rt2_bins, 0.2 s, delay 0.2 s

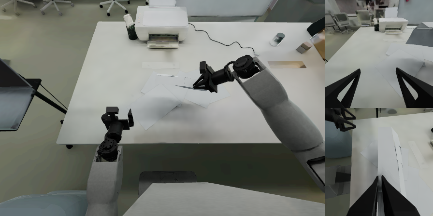R 540 -110 267, 12 70 -71, 99 -17 0, 9. L 442 255 193, 93 2 -36, 1 -100 -2, 89. Base. Head 0 63. Camera 164 60 786, 45 -1 -89, -1 -100 1

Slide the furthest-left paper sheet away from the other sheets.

0 132 102 131 130 127 128 255 128 126 126 128 130 124 116 128 128 128 128 128
